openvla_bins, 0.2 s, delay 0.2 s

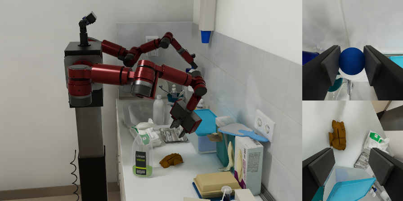R 131 150 1548, -32 71 63, -60 -66 45, 57. L 297 -238 2127, 66 67 34, 14 33 -93, 34. Camera 859, 0 -94 -34

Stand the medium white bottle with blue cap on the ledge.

128 128 128 128 128 128 185 130 155 139 128 128 128 0
